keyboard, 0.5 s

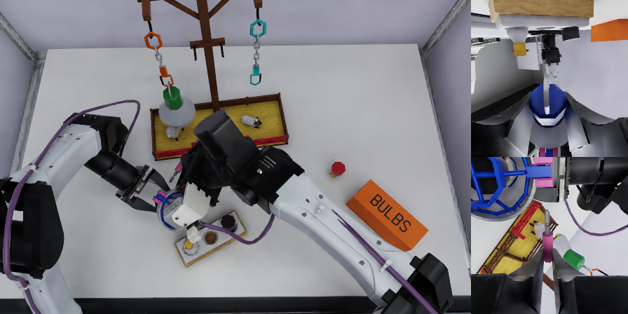R -108 675 257, -72 69 12, -62 -70 35, 11. L -160 772 198, 71 58 -40, 53 -5 85, 36. Camera 899, -2 93 37, 100 2 0

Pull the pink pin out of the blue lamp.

R> d59 r3 s30 k6 e5 l6 x11 L> x36
